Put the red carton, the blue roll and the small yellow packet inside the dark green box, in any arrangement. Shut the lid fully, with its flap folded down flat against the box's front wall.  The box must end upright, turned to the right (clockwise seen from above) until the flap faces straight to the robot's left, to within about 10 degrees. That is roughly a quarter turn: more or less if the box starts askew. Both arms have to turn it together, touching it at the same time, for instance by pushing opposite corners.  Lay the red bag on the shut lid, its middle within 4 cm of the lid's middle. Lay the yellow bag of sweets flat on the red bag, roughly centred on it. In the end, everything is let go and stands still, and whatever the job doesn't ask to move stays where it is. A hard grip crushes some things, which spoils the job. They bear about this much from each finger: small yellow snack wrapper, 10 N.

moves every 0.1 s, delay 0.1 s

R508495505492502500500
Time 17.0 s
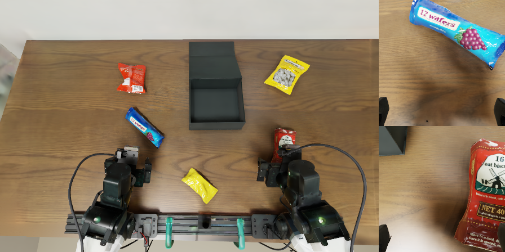C571 R566677281498572569600505499090 L450679285498567574599513491090

R517490510485504501500
R521479516482504501500
R518469522485502502500
R509474519493498501500
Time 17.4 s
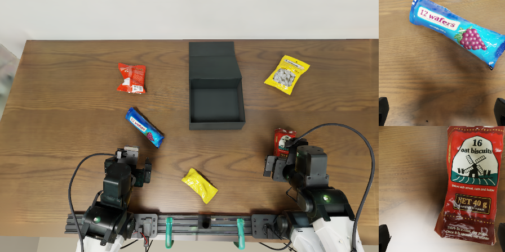C571 R573678281503586551599503488090 L450679285498567574599513491090

R511476519492499501500
R516476517488501500500
R522470523486504499500
R523472523485505498500
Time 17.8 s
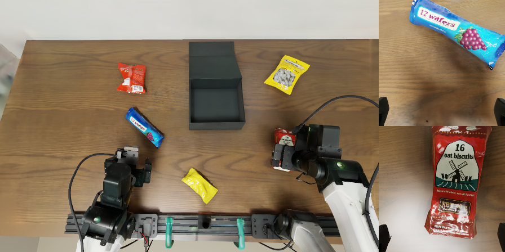C571 R577673284503595531599502484090 L450679285498567574599513491090

R517477520493503498500
R511484515
R507489508503499498500
R505490507503499498500
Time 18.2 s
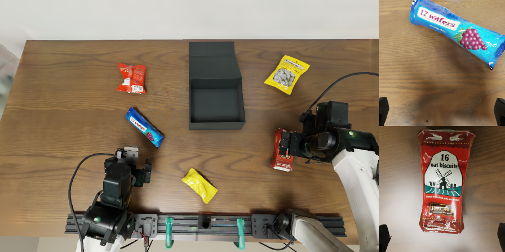C571 R581669288503598519598501480090 L450679285498567574599513491090

R505490507503499498500
R505490507503500498500
R504492506503500498500
R503495503
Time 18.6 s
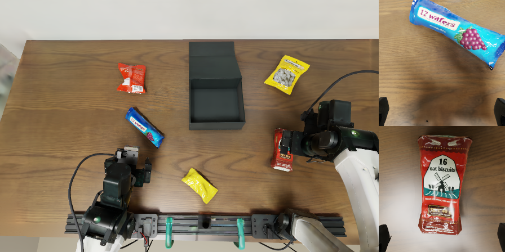C571 R582668289504598521598500481090 L450679285498567574599513491090

R502497502
R501498502
R500498501
hold
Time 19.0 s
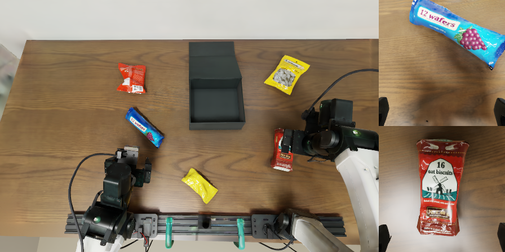C571 R582667290505597522598500481090 L450679285498567574599513491090

hold
R499514503497502501500
R499529506495503502500
R499529503494503502500
R497538496491504502500
R496542495491504502500
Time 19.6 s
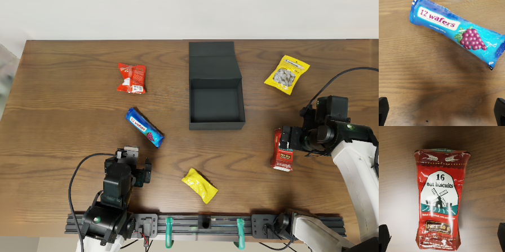C571 R583671294505598521598500480090 L450679285498567574599513491090

R496539493491504502500
R496536490492503502500
R496531492495502502500
R496532491495501502500
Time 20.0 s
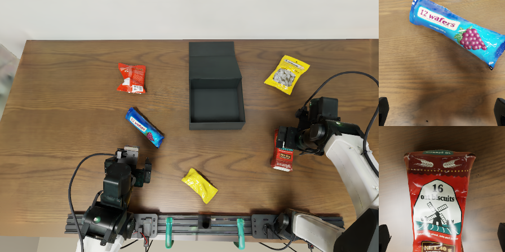C571 R584680295505598518597500477090 L450679285498567574599513491090

R495526488494501502500
R495523488494501502495
R495522490495501501495
R495523490495501501500
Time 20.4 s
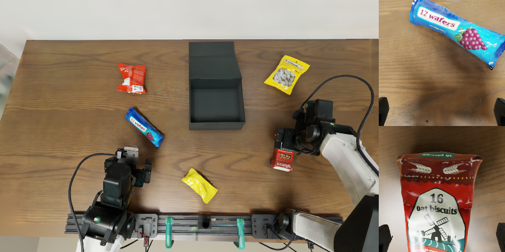C571 R584685296505598518597500477087 L450679285498567574599513491090

R495523488495501502500
R495521488495501502500
R495521488495501502500
R495521488495501502500
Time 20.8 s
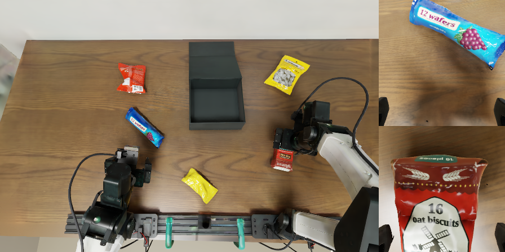C571 R584688297505598518597500477086 L450679285498567574599513491090

R495518487495501502495
R494515487495501502495
R494513488495501502490
R495513488495501502490
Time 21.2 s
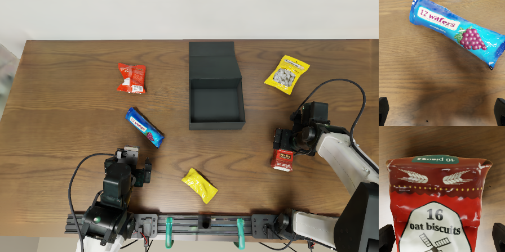C571 R584690296505598517597500477079 L450679285498567574599513491090

R495513488495501502490
R495512488496501502490
R495510490497501501490
R496506494498500501490
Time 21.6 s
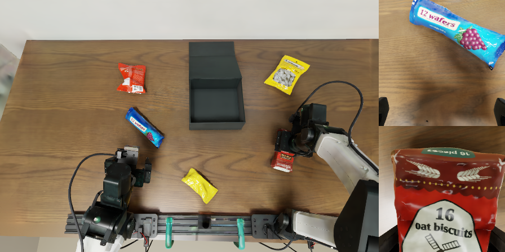C571 R584691295504599515597500476064 L450679285498567574599513491090

R497504494498500501490
R497504495498499501490
R497504495498499501490
R497504495498499500495
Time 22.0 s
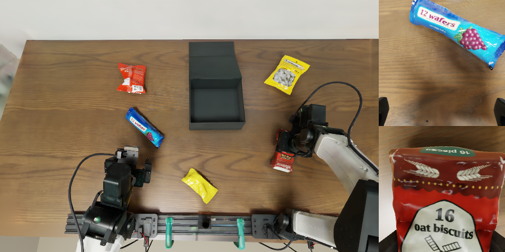C571 R584692295504599516597500475056 L450679285498567574599513491090

R498504495498499500495
R498504495498499501495
R498504495498499501505
R498504495
R498504495
R498504495
R498504495
R498504495
R498504495
R498504495
R498504495
R498504495
R498504495
R498504495
R498489495498496501500 L502498507496494497500
R498475495498493500500 L505495513493489494500
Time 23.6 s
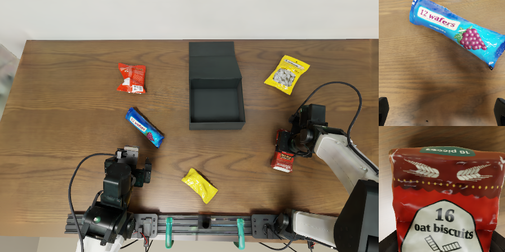C571 R583692295505599515597499475056 L450679285498567574599513491090

R498460499500486500500 L506489519492484491500
R501447514507481499500 L506478525496481490500
R503448527513482498500 L504478523500483492500
R502446528513479498500 L505479523500482492495
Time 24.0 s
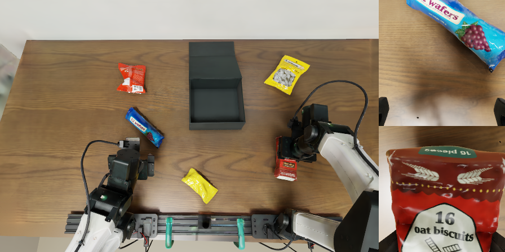C571 R582685288501600505599499486056 L452681288493578562600507502090

R500445523510477498500 L505481524499480492495
R497443525511474498500 L507477528498478491500
R493442530513472498500 L507480527497476492500
R488447531513471498500 L507480528498476492500
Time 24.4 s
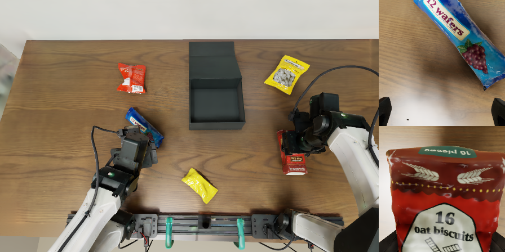C571 R581674291500600506600500506056 L453678294488584553598503519086

R485451531512471498500 L507480528499475493500
R481457531511471499500 L507480528499475494495
R478462533510471499500 L508481528499474495495
R473469534509472499500 L508481529500474496500
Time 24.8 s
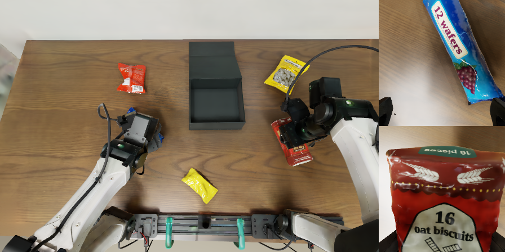C571 R575663297498599510594498534056 L456675300481589541591501541082

R470473536509472499500 L508482529500474497500
R468477537509473499500 L508482528501474497500
R467479537509475499500 L508483527501475498500
R476481530508481500500 L506486522503481499500
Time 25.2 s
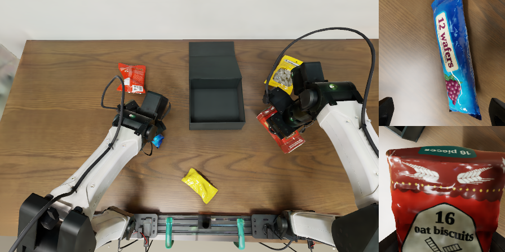C571 R565660306496599512581496558056 L458672306474592528578503562081

R476481531509482500500 L504490517505488500500
R473481535509480500500 L502492510505493500500
R475481532509482500500 L501493507504496501500
R473482533509481500500 L501493507503498501500
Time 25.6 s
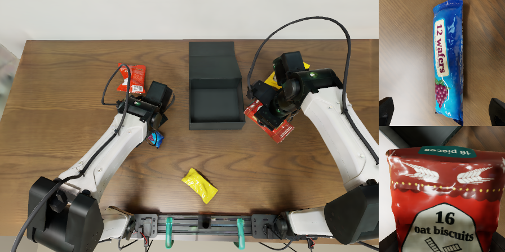C571 R557660313495599512568495573056 L459670310472592526570501571081

R471481535510480500500 L501493507503499502500
R475481532509483501500 L501495506
R474482532509482500500 L500497504
R471481535509480500500 L499499502
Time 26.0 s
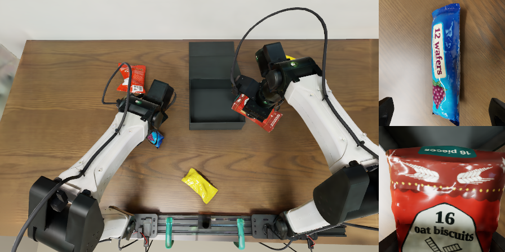C571 R548660320493599514555492583056 L459669311471592527569501572081

R474482530509482501500
R473483530509481500500
R471482533509480500500
R473481531509482501500
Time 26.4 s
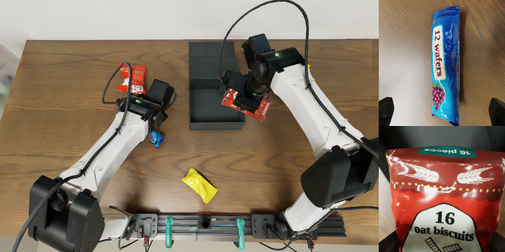C571 R540660328492598515539489591056 L459669311470591528569501572081

R474483528508482500500
R476482527508483500500
R475481528509483501500
R481482522508487501500
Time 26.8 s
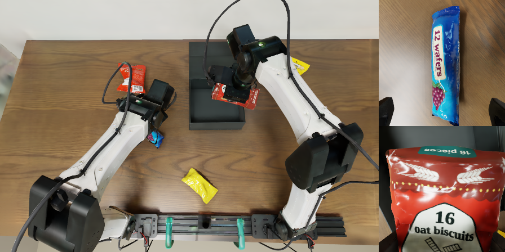C571 R532659335490598516523487596056 L459669311470591528569501572081

R485483519507488501500
R487482519507490502500
R487483518507490502500
R487483516507491502500
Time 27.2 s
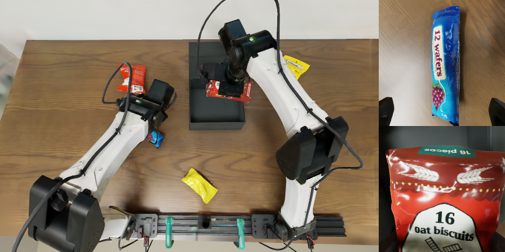C571 R527659339489598517513485598056 L459669311470591528569501572081

R488483514507492502500
R489483514506493502500
R490483514506493502500
R490484515506493502500
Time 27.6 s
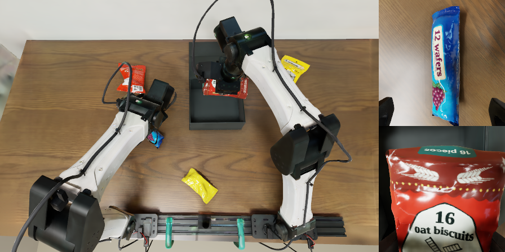C571 R525659341489598517507484598056 L459669311470591528569501572081

R491484512506494502500
R493484510506495503500
R495483508506497503500
R496483508506497503500
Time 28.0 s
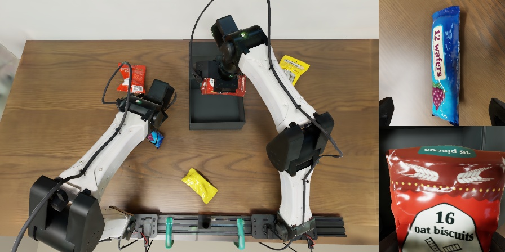C571 R523659342489598517503483599056 L459669311470591528569501572081

R497483508505498503500
R496483508505498503500
R497485507505498503500
R499492504503499501500
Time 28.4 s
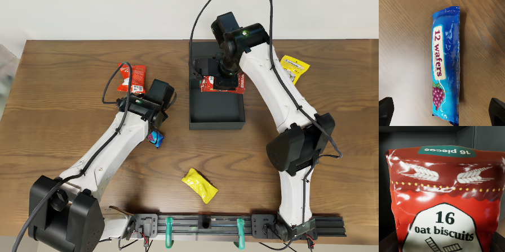C571 R522657344487597520502480598056 L459669311470591528569501572081

R501496502
R501496502
R501496502
R501496502
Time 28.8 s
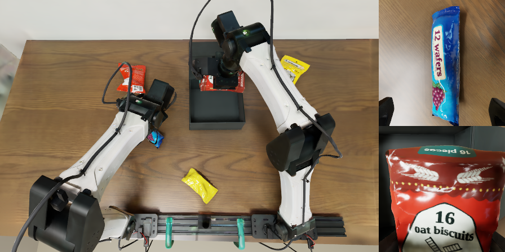C571 R522656344486597521501479598056 L459669311470591528569501572081

R501496501
R501496501
R501496501
R501496501
R501497501
R501498500
hold
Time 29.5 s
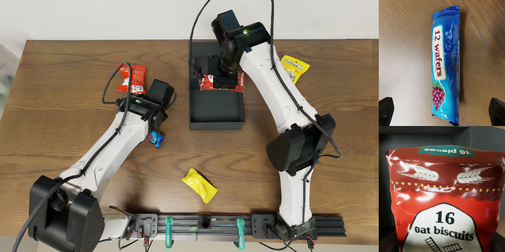C571 R522656345486597521501479598056 L459669311470591528569501572081

hold
hold
hold
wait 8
R500502499
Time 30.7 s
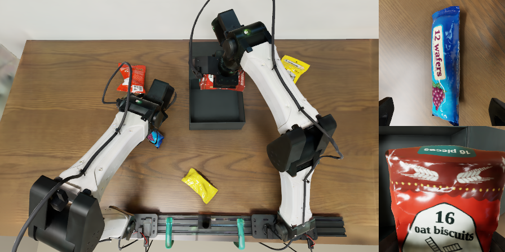C571 R522655345486597522501478597056 L459669311470591528569501572081

R500502499
R495516500 L498509502498500498495
R489530501 L496519504496500496495
R489533499 L496521504495500495500
R490537497497500500500 L492531501492500494500
R492540500 L491539501491501492500
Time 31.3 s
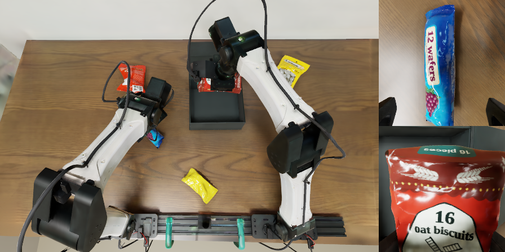C571 R520662346486596524501476597056 L459672314474593527569498572077

R496532497496500500500 L492534496491501495500
R497532498496500500500 L494531492492502497495
R496535501 L497525495496502498495
R497536499496500500500 L495522494496500499500
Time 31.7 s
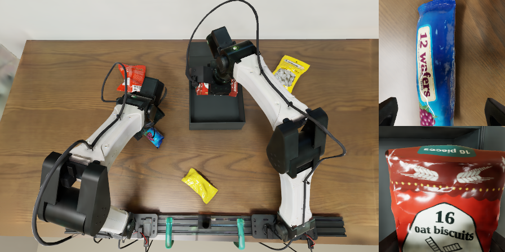C571 R519670348485596525501475597056 L458681317480595523569497572073

R499537497495500499500 L493524492495500500500
R498536499495500499500 L493523493496500501500
R499539497494500499500 L493522493496500501500
R499538497494500499500 L493519491496499501500
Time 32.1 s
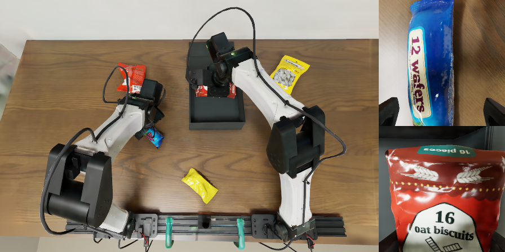C571 R519675349484595527502473596056 L457686318480595523570497572072

R500539496493500498500 L493517492497499501495
R500537496493500498500 L493516492497499501495
R500536496494500498500 L493517491496499501500
R500535496494500499500 L493517491496499501500
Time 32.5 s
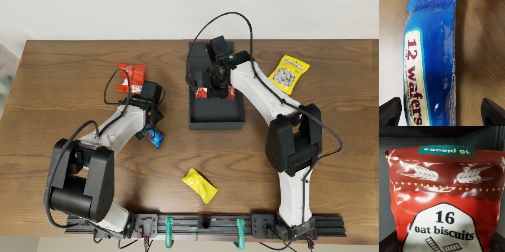C571 R518679349484595527502473596056 L456689319480595522570498572068

R501535495494500498500 L494516491497500501500
R500536495493500498500 L494516491497500501500
R501534495493500498500 L494513491496500501500
R501531495493500498500 L494511490496499501500
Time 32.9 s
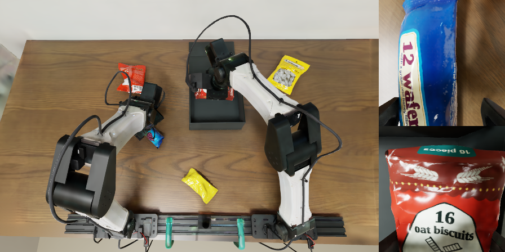C571 R518681349484595527502473596056 L456692319480595523570498571067

R501528495494500499500 L495509491497499500500
R500527496494500499514 L495508491497499500495
R500526495494500499512 L495508491497499500495
R500525495494500499507 L496508490497499500493
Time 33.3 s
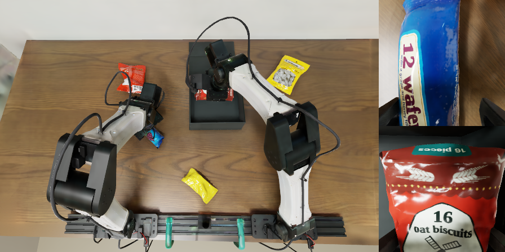C571 R518683349484595526501474596065 L455692319480596522570498572064

R500521496495500499500 L497506492498499500493
R499512497 L498504496499500500493
R499505499 L499501499500500500493
L500500499500500500493
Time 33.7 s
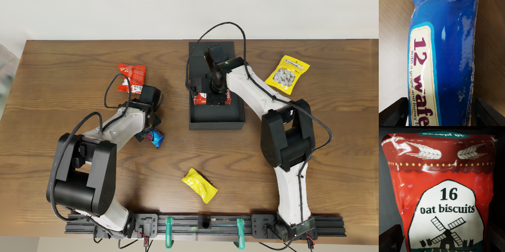C571 R519688348486597522501478598068 L454694317480596520569500572054

L500500499500500500493
L500500499500500500493
L500500499500500501493
L500500499500500501493
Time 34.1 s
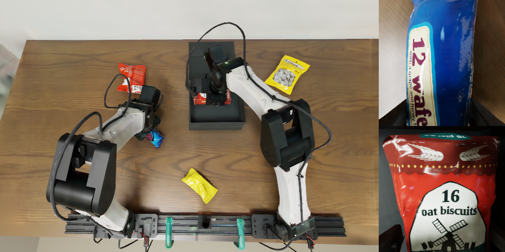C571 R518689348485597521501478598068 L454694317480596520569500572045

L500500500500500501493
L500500500500500500493
L500500500500500500493
L500500500500500501493
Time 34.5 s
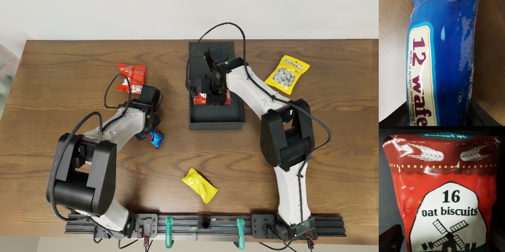C571 R518689348485597521501479598068 L454694317480596520569500572040

L500500500500500501493
L499500500500500500506
hold
hold
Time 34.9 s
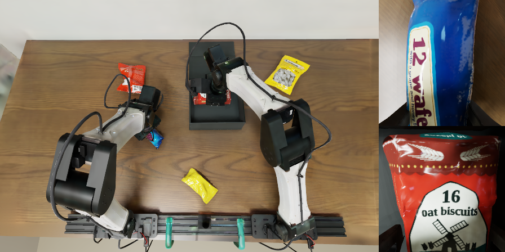C571 R518689348485597521501479598068 L454694317480596520569500572039

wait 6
R500490498 L500488500499503500500
R500481495 L500476500498506501500
R499468494 L500465502497513500500
R499455494 L503455511500519498500
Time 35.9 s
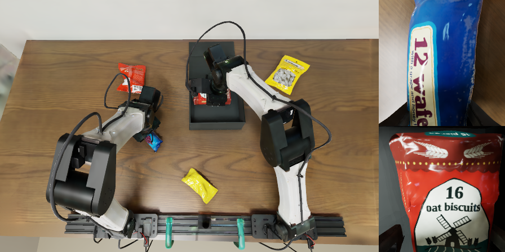C571 R519688346487597519501481598068 L453694313478597513572507569039

R497444491505501502500 L505450520504521496500
R495435489507501503500 L507452521506521496500
R493431486507501503500 L507456517505520496500
R493446491507501503500 L507466515504514496500
